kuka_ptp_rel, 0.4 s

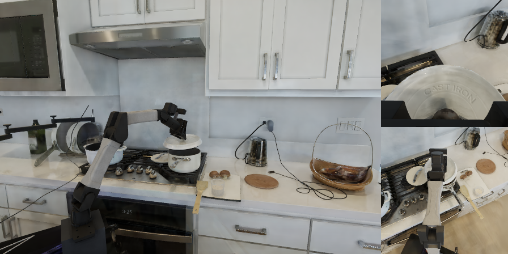R joints 19 123 124 -30 0 0, 568 191 229, 82 28 -50, 32 -95 0, 35. Camera -25 -814 497, 54 83 -17, 84 -54 1

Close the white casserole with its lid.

PTP_REL {A1 -0.07, A2 -0.27, A3 -0.69, A4 0.69, A5 -0.07, A6 -0.01}
GRIP(0.0)
